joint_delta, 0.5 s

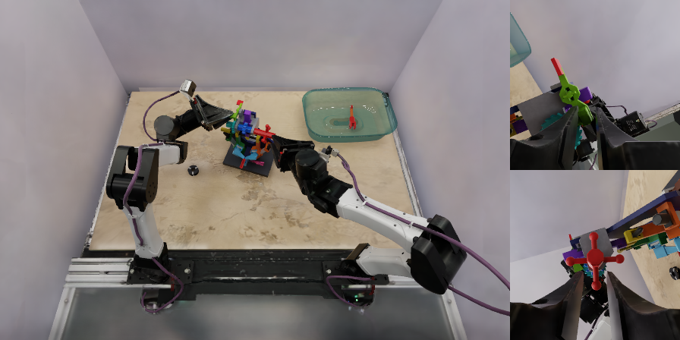R joints 45 70 43 11 29 106, 331 -53 249, 94 24 -26, -29 8 -95, 28. L joints -7 113 61 83 57 -98, 415 89 278, 36 -89 28, -38 13 91, 19. Camera -155 12 954, 48 0 -87, 0 -100 0

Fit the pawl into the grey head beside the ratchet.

R500500500500500500499 L500499502504490499499
